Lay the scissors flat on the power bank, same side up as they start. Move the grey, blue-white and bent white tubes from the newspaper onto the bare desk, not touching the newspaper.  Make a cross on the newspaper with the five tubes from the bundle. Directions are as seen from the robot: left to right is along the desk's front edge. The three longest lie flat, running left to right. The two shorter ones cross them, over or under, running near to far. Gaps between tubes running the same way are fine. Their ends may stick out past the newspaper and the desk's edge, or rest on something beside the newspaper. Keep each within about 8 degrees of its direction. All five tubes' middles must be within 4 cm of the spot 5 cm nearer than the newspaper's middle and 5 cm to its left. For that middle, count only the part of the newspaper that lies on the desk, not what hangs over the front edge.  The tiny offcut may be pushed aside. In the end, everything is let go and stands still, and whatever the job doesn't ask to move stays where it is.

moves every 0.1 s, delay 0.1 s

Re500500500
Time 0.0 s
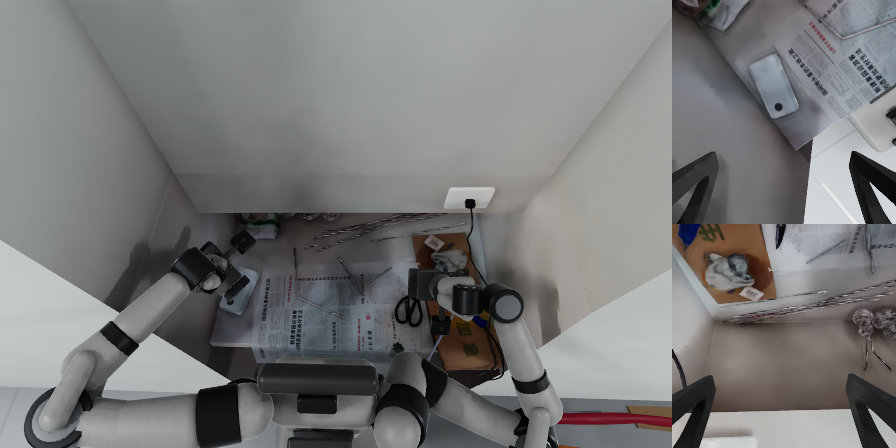C559 R549724352502582557400501502090e587720266 L423723354501595531573521435089e391659269

R501502502e500500501
R501503504499501501500e501500503
R501503506e501500504
R502503509499502503500e502500506
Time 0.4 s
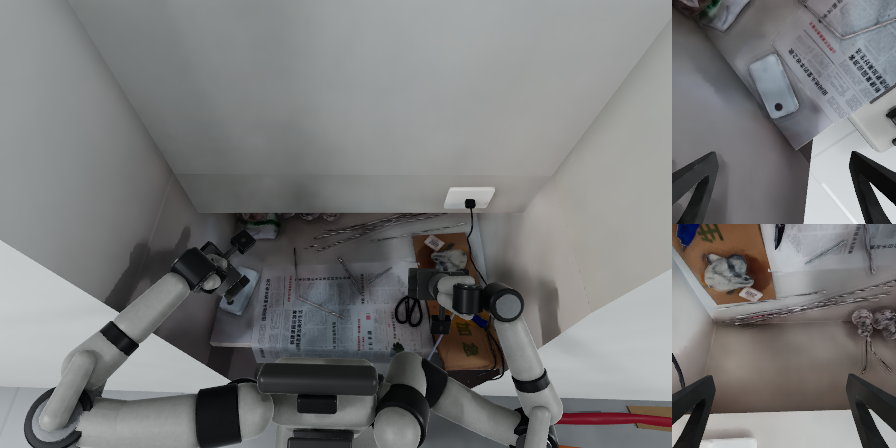C559 R549725353501583556400500502090e588720267 L423723354501595531573521435089e391659269

R502503511499502504500e502499507
R502503513498502504500e503499509
R502504514498503504500e503499510
R502504516498503504500e503498511
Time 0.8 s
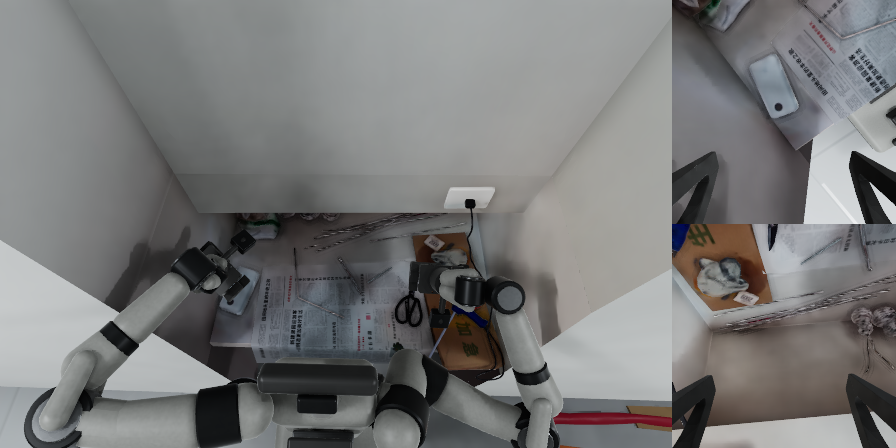C559 R549727357497584554400494505090e589720269 L423723354501595531573521435089e391659269

R502505517498503505500e503498511
R502506519498503505500e503498513
R501506519498503505500e503497513
R500506520497504505500e503496514
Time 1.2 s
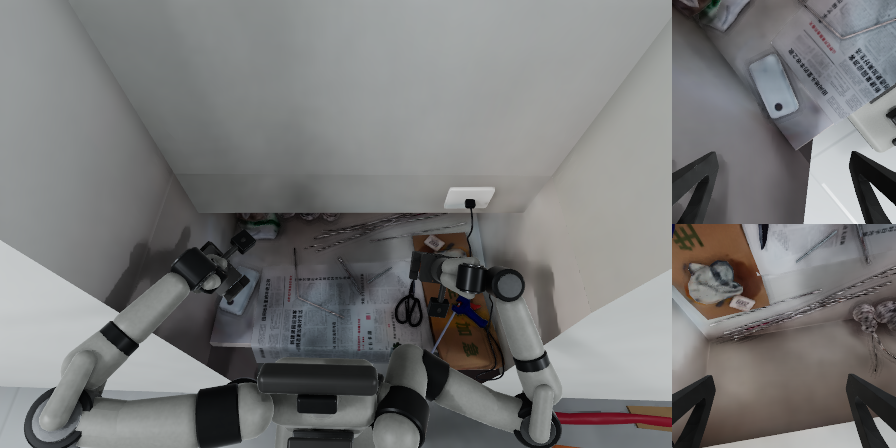C559 R550730364493586550401486509090e590719274 L423723354501595531573521435089e391659269

R500507521497504505500e503496515
R499508522497503505500e503495515
R499509522498504505500e503495515
R499510521497504505500e502494514
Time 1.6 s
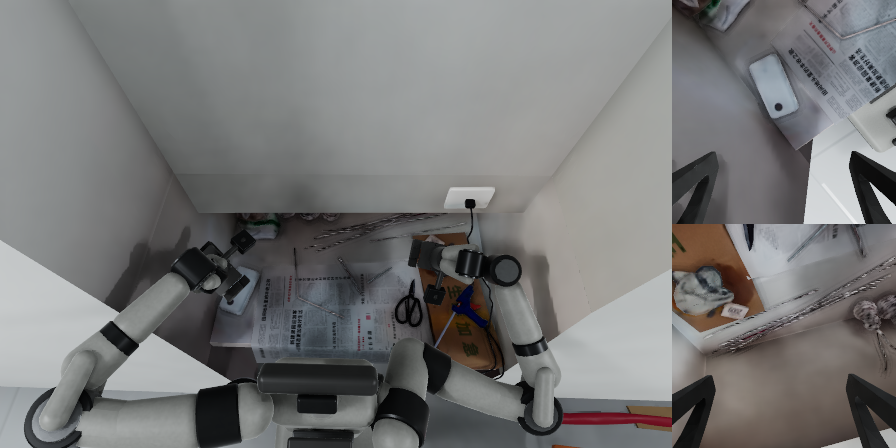C559 R550734372488588546404479515090e591718280 L423723354501595531573521435089e391659269

R497511520497503504500e502493515
R497512521497504503500e502492516
R496512520497503503500e502491516
R496513519497503503500e501490515
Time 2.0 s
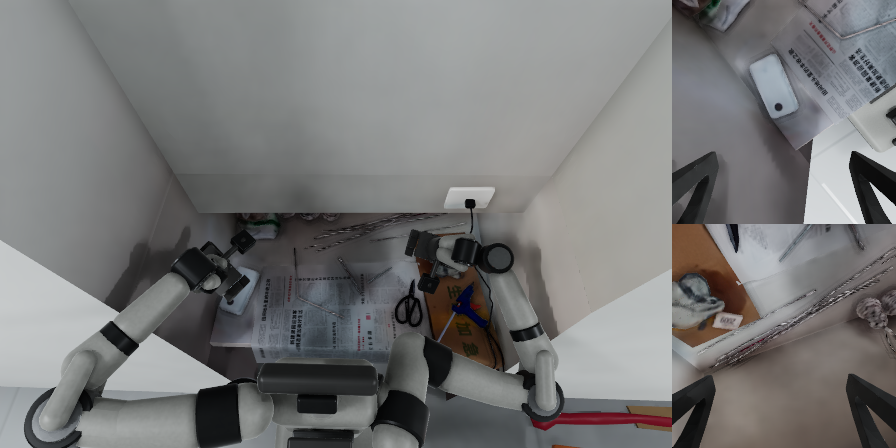C559 R548741379484590541406474521090e592715286 L423723354501595531573521435089e391659269

R496514518497504502500e501489514
R494515515497503501500e501489514
R495516513497503501500e500488513
R495516512498503500500e500487512
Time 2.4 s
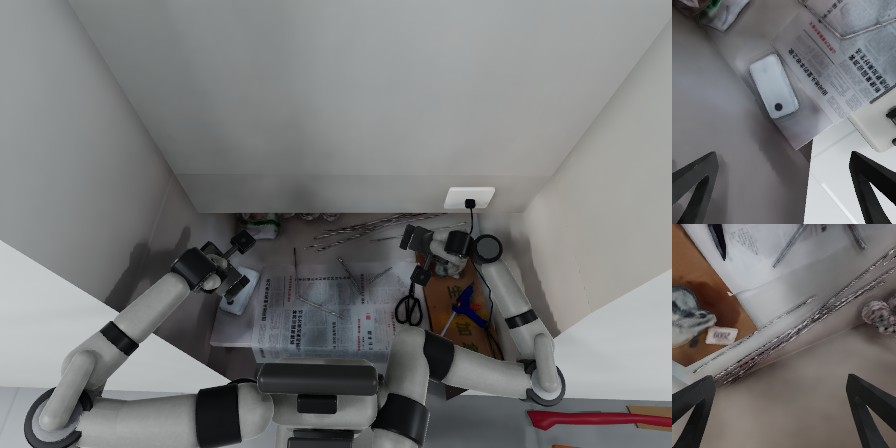C559 R546749385482591536408471527090e592712291 L423723354501595531573521435089e391659269

R495518510498503499500e499487511
R494518507498502499500e499487511
R496518506498502498500e498486510
R497518504498501497500e498485509
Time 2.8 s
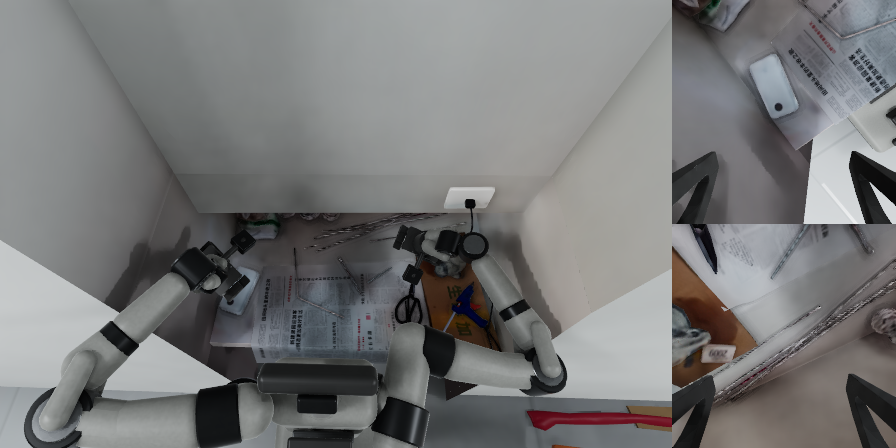C559 R543758387484593532409473531090e592707295 L423723354501595531573521435089e391659269

R497518501499501497500e498485507
R498516500500501497500e498485505
R498518496499500497500e498485504
R500519493499500496500e497485503
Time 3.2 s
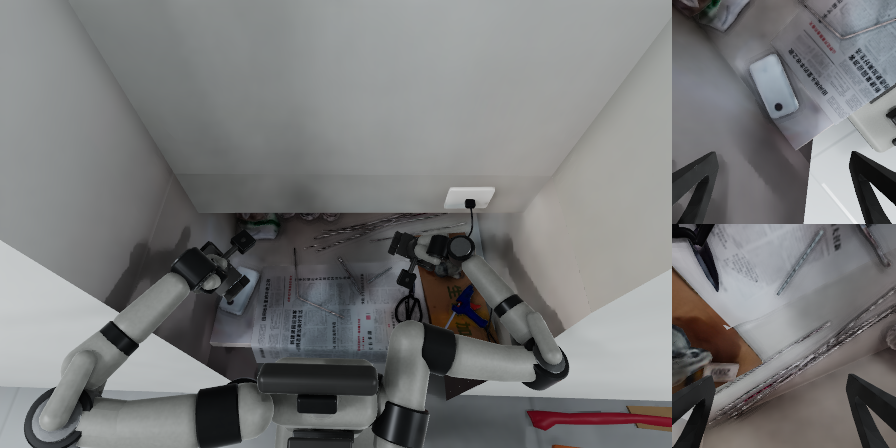C559 R541766386486595529408477532090e591702297 L423723354501595531573521435089e391659269

R501517492500500495500e497485502
R502516490501499495500e497484501
R504516488501499495500e497485500
R505515487501499495500e497485499
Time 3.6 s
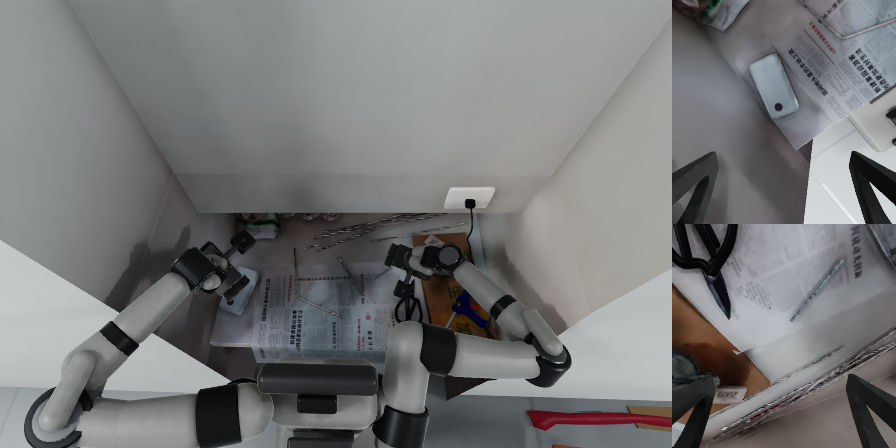C559 R541776380492596526407483532090e590696298 L423723354501595531573521435089e391659269

R505515486500498495500e497486499
R506514485500497495500e497486498
R506512486502498496500e497487497
R505511484502497496500e497488496
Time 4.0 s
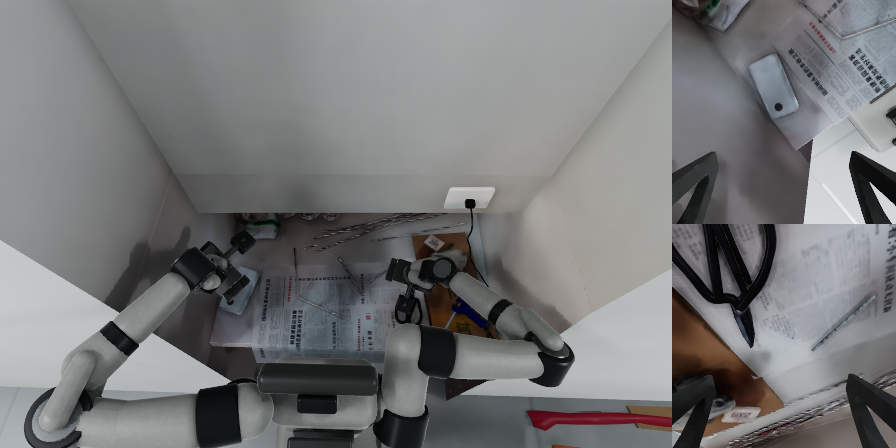C559 R542783372497597525405489529090e589691297 L423723354501595531573521435089e391659269

R505511482501497496500e497488496
R508509483501497496500e497488495
R508508484501497496500e497489495
R507507484501497497500e498490495
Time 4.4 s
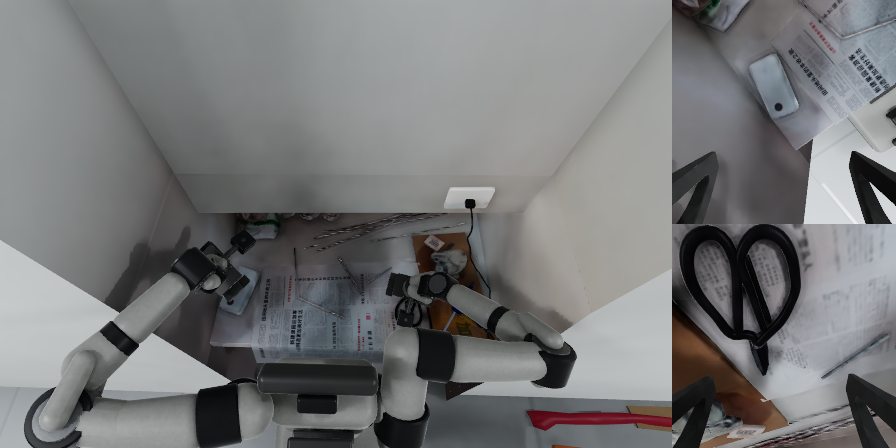C559 R543788364500597525403494525090e588688296 L423723354501595531573521435089e391659269

R507507484501497497500e498491494
R506506485502497497500e498492495
R507505486501498497500e498492495
R506504487501498498500e498493495
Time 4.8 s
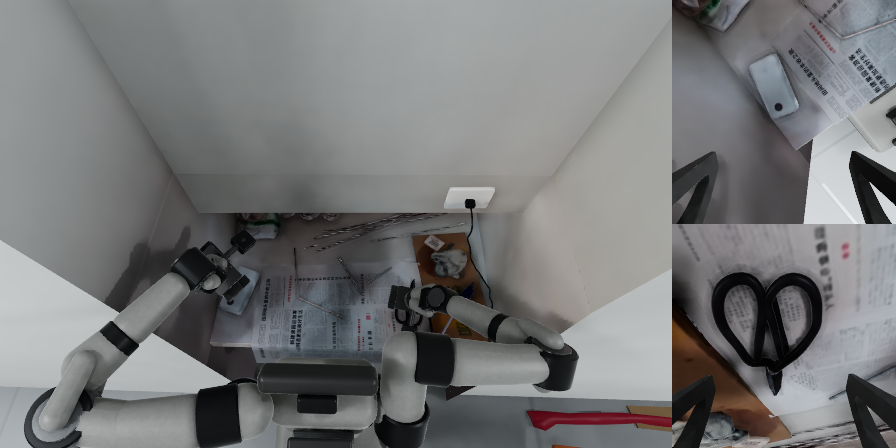C559 R545792355503597524402497521090e587684294 L423723354501595531573521435089e391659269

R506502491502498498500e499494496
R505503491e499495496
R504502493500499499500e499497497
R503501496e499497498
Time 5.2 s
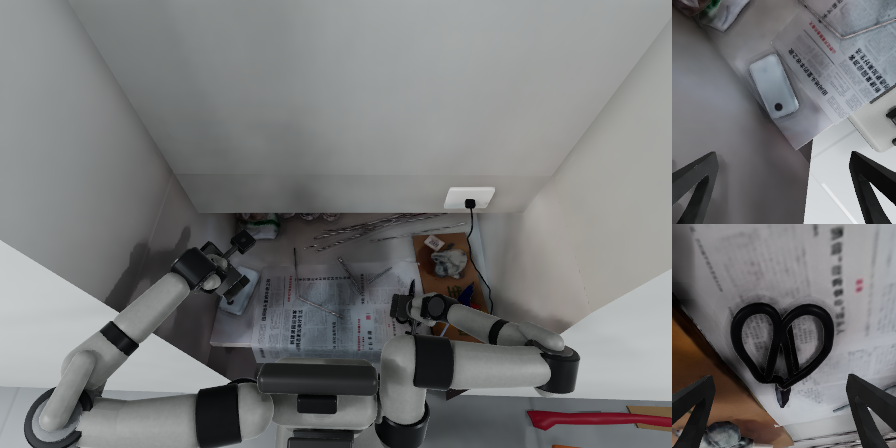C559 R547794352504597525402499519090e586682292 L423723354501595531573521435089e391659269

R503501497501499499500e499498499
R502501498e500499499
hold
hold
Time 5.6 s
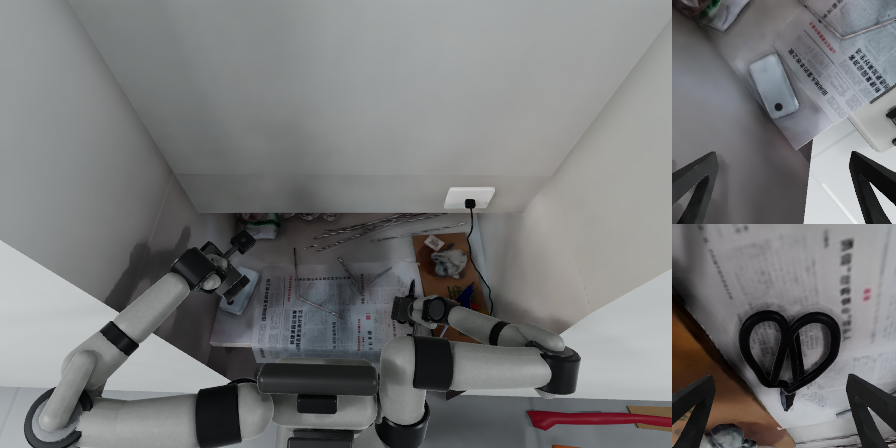C559 R547794351504597525402500519090e586682292 L423723354501595531573521435089e391659269

hold
hold
hold
hold
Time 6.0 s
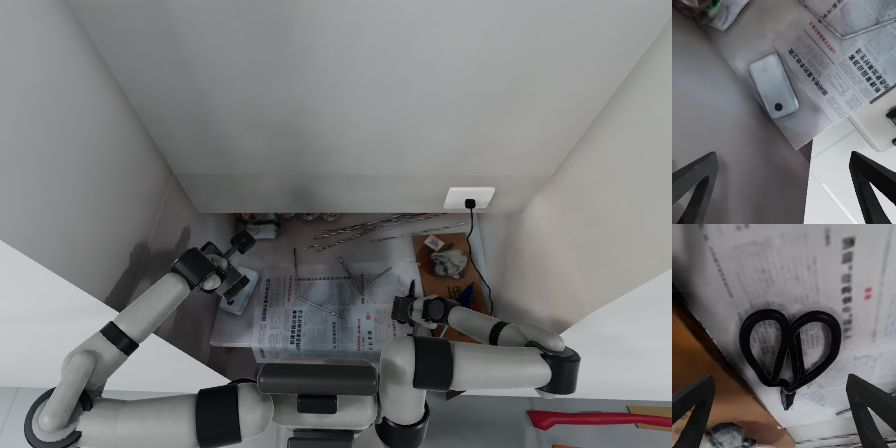C559 R548794351505597525402500519090e586682292 L423723354501595531573521435089e391659269

hold
R499502501500499500460
R499504503500499500460
R497505502499499500463
R497506503499499500484
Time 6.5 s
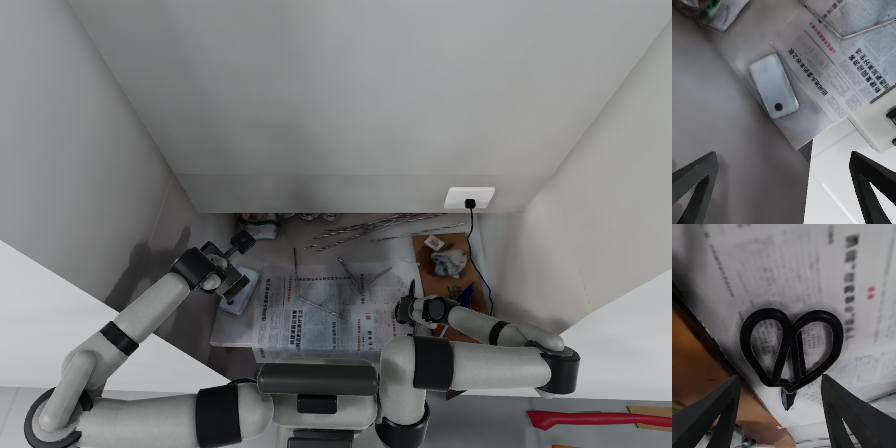C559 R548795351505597525402500518048e586682293 L423723354501595531573521435089e391659269

R497505504
R498506503
R498506502
R497505503
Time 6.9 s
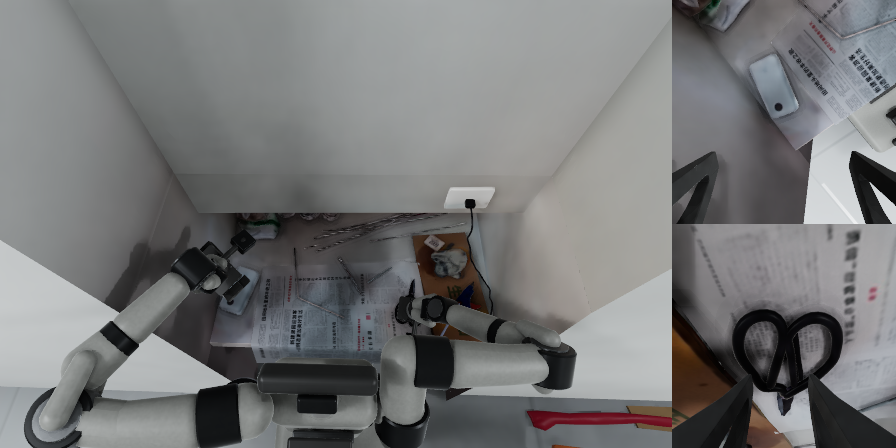C559 R547797353504597525402500517038e586684295 L423723354501595531573521435089e391659269

R497505504
R498506504
R499507503500499500500
R499507501
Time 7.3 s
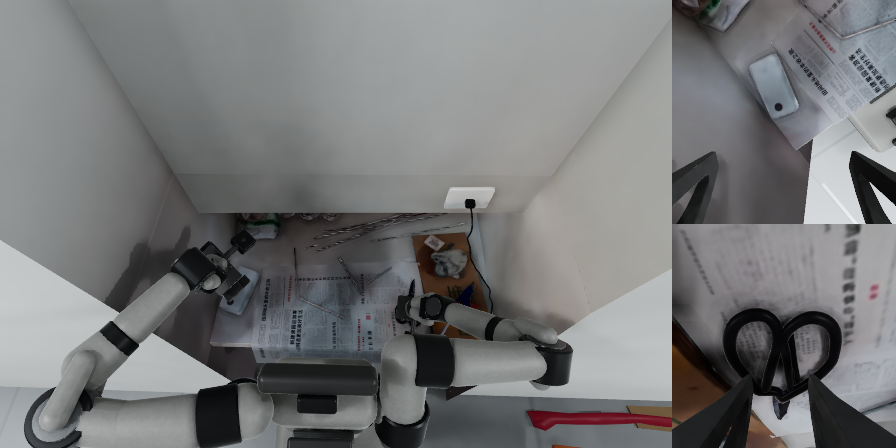C559 R547799354504597525401500517038e586686296 L423723354501595531573521435089e391659269

R498506501
R498506501
R498506501
R499507501
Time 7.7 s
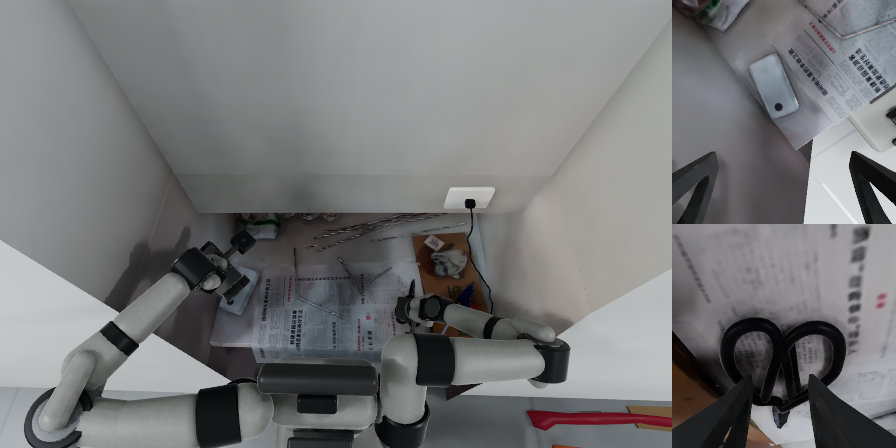C559 R547801354504597525401500516038e586687297 L423723354501595531573521435089e391659269

R499507501
R499506501
R498505501
R498504502
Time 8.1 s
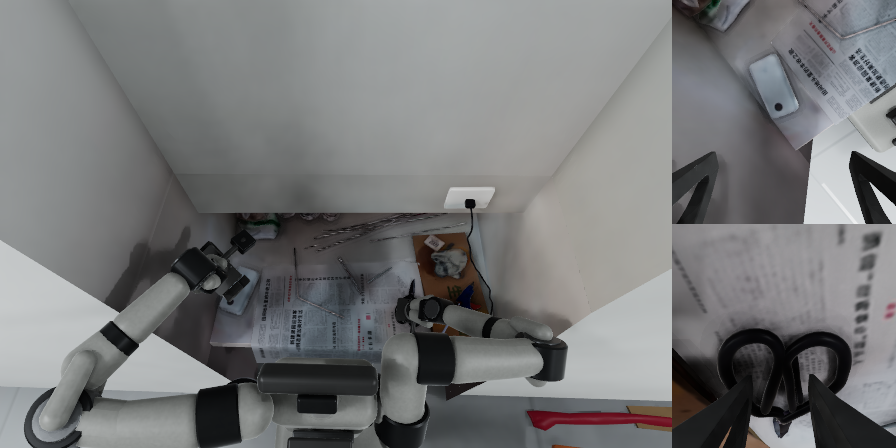C559 R547803354504597525401500516038e586689298 L423723354501595531573521435089e391659269

R499505502
R499505501
R499505501
R498504500
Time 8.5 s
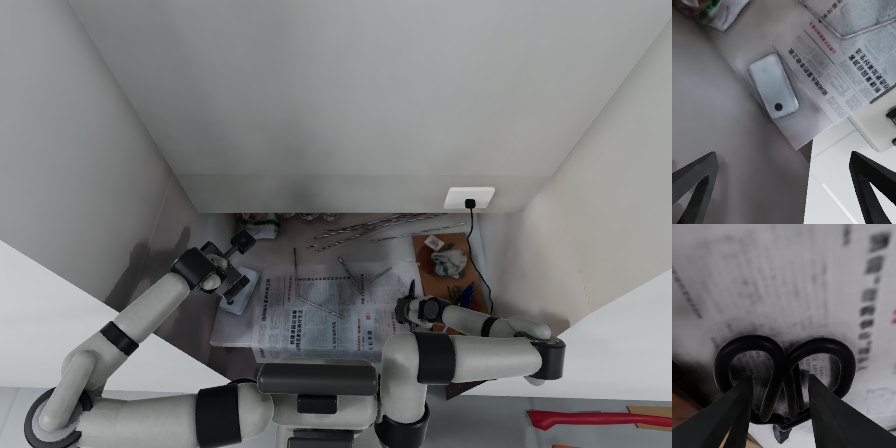C559 R547804354504597525401500516038e586690299 L423723354501595531573521435089e391659269

R500500500
R500500500
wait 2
R499499500
hold
R499499500500500500463
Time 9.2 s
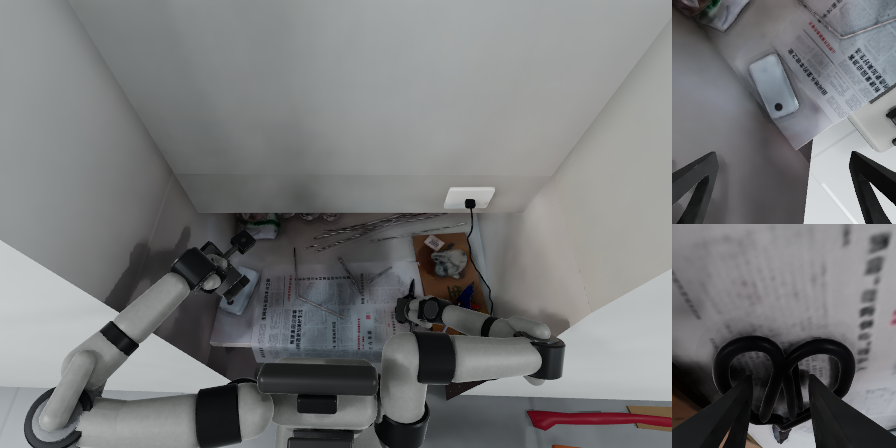C559 R547804354504597525401500516038e586690299 L423723354501595531573521435089e391659269

R499499500500500500463
R500499500500500500477
R500500500500500500485
R500500500500500500485
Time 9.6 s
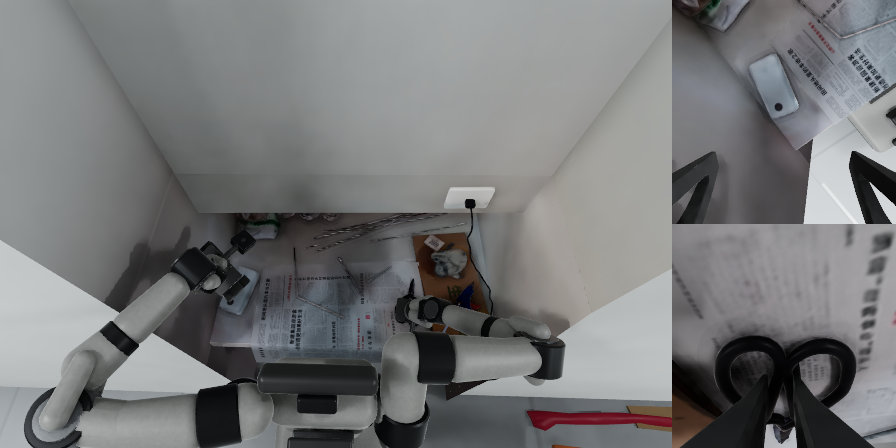C559 R547804354504597525401500516017e586690299 L423723354501595531573521435089e391659269

R499500499500500500485
R500499500
R500500500
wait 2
R501496500
R501492500
R498481501
R496473501
R473477503501501501490
R452485504501503501490
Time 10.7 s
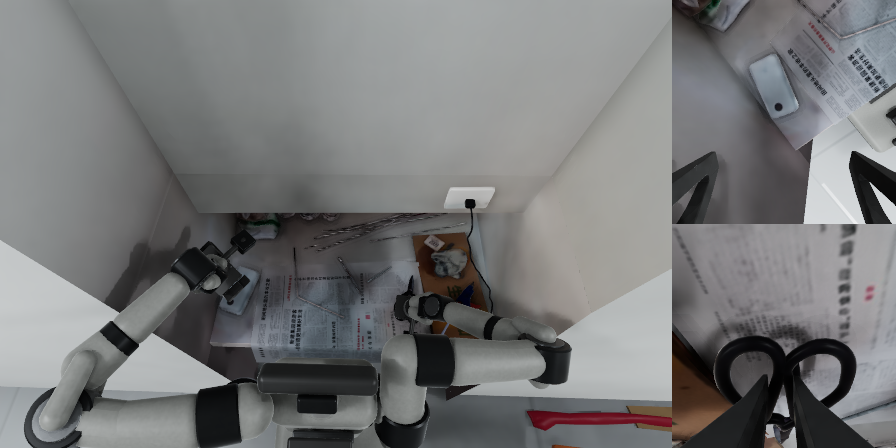C559 R544796355505596526401501517017e585688299 L423723354501595531573521435089e391659269

R432493503500502503490
R427497502500501504490
R431501501500502503490
R430499502500502504490
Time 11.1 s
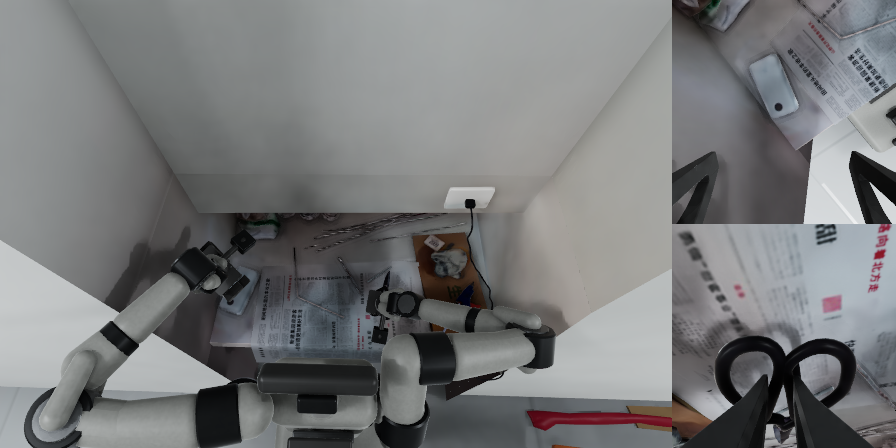C559 R519794357504596527402498521017e582695308 L423723354501595531573521435089e391659269

R429498503500502504490
R429498502500502504490
R429498502500501504490
R431499502500502503490
